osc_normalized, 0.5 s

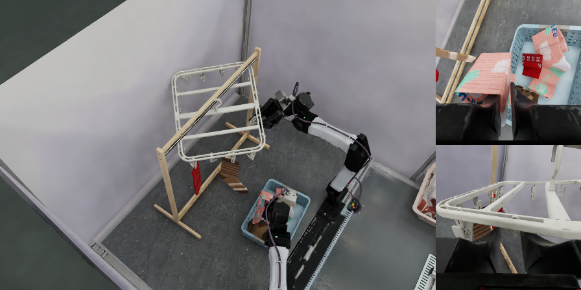R 403 -175 441, 44 87 20, 86 -48 17, 31. L 201 -10 212, 50 -73 -46, -86 -37 -35, 11. Camera 0 612 1563, 33 -45 -83, -80 -59 0

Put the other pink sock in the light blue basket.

[0.233, -0.125, -0.005, 0.013, 0.002, 0.080, 0.43, -0.162, -0.076, -0.319, 0.341, -0.232, -0.350, 1.00]
